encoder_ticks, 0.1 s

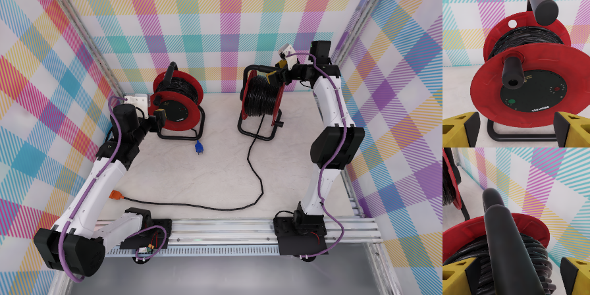R joints -3 118 122 -40 -45 -34, 548 -214 317, 61 67 -42, 77 -63 11, 65. L joints -11 60 54 -16 -5 -2, 362 255 295, 93 -8 -37, -8 -100 0, 59. Camera -124 -1 858, 50 0 -86, -1 -100 -1
2013,3388,3432,1594,1534,1658,65,1928,2731,2664,1871,1990,2022,59

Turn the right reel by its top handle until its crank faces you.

2015,3392,3437,1594,1543,1653,64,1928,2731,2664,1871,1990,2022,60
